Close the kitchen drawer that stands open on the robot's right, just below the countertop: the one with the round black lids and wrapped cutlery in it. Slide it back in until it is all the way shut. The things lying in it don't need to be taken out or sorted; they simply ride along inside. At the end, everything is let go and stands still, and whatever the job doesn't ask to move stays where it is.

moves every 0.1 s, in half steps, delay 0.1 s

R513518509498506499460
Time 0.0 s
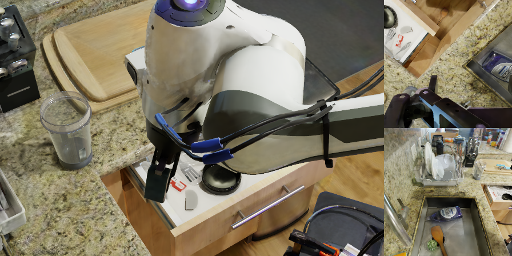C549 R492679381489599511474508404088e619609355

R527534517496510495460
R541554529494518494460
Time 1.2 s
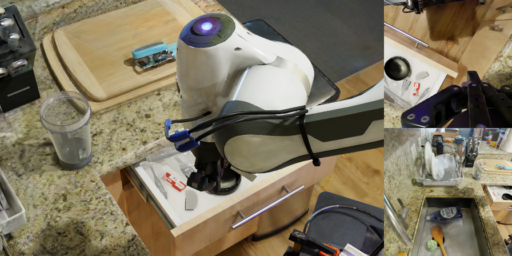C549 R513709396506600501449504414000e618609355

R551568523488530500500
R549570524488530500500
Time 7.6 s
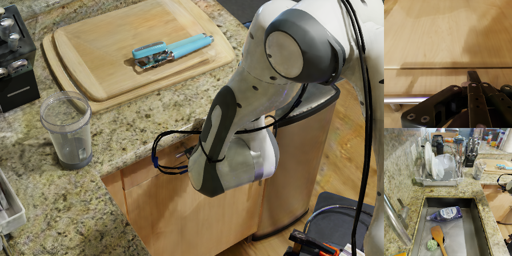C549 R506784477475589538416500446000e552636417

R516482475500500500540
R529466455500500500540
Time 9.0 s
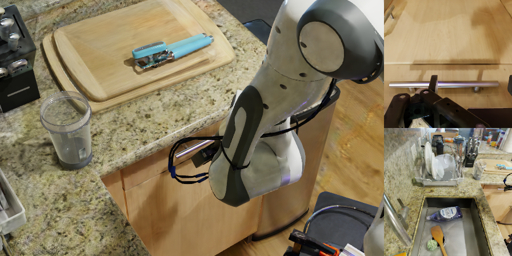C549 R514769464474588540416500445088e560622406

R516486479495502497500
R516484479495502497500
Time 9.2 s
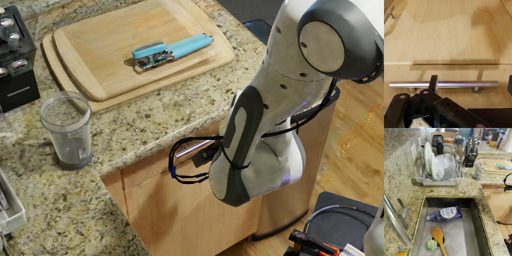C549 R514769464474588539416500445088e560622405

R514482483
R509482489
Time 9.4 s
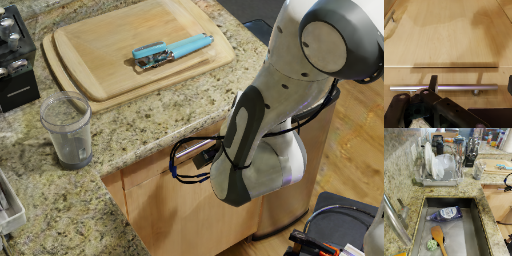C549 R515769462475589538416500445088e561621405

R506486494
R501494498
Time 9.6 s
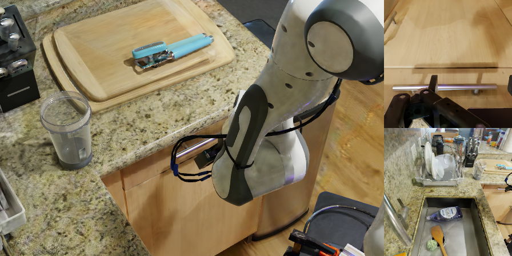C549 R516767462475589538416500446088e562620403

hold
R498506503
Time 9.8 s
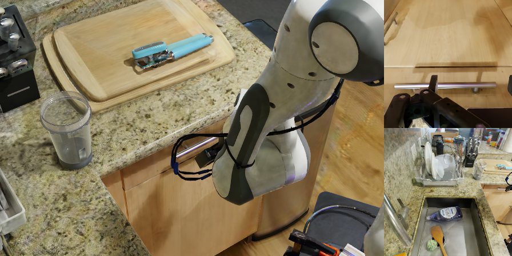C549 R516766461475589538416500446088e563619401

R497508505
R498506506
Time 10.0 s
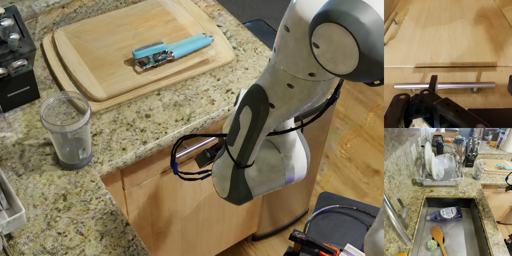C549 R516766461475589538416500446088e562619401

R498506506
R498506506
R498506506
R498506506
R498506506
R498506506
R498506506
R497504505
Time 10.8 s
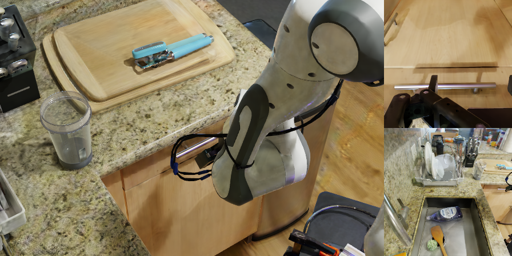C549 R516767461476589538416500446088e562619402

R497504505
R498502503
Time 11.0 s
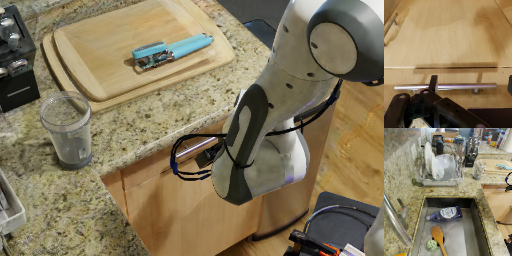C549 R516767461476589538416500446088e562619402

hold
hold
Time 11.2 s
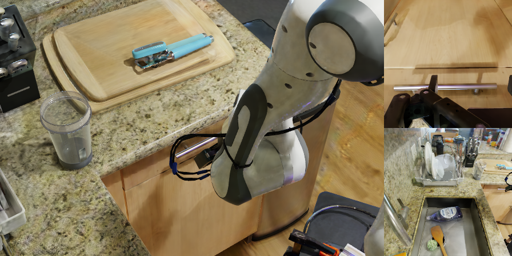C549 R516767461476589538416500446088e562619402

hold
hold
hold
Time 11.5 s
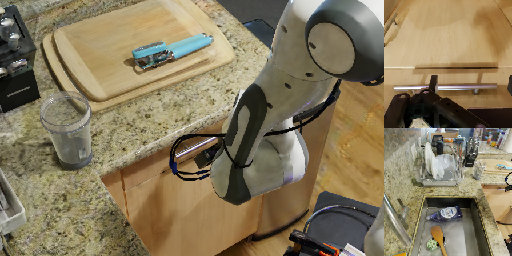C549 R516767461476589538416500446088e562619402

hold
hold
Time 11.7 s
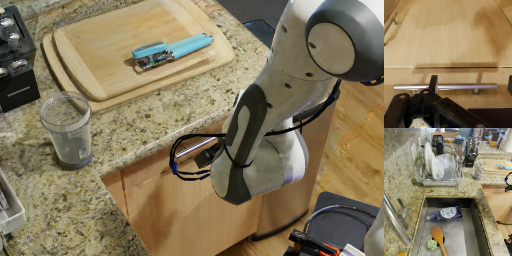C549 R516767462476589538416500446088e562619402

hold
hold
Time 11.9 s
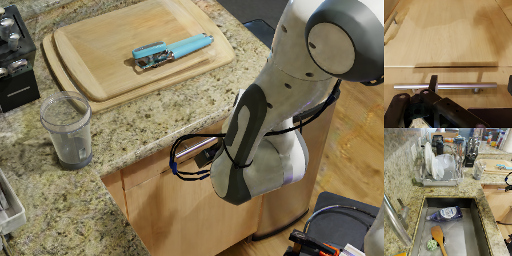C549 R516767462475589538416500446088e562619402

hold
hold
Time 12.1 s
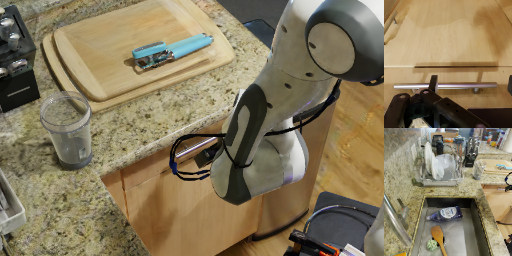C549 R516767462475589538416500446088e562619402

hold
hold
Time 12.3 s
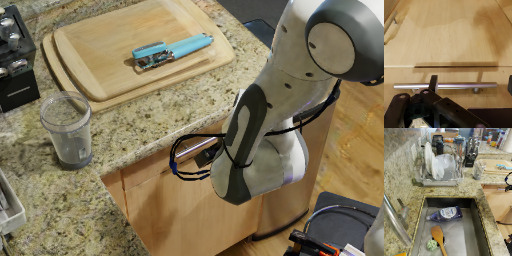C549 R516767462475589538416500446088e562619402

hold
hold
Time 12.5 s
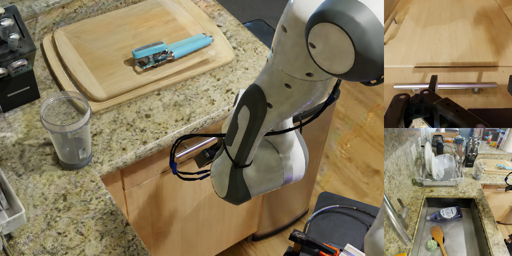C549 R516767462475589538416500446088e562619402

done
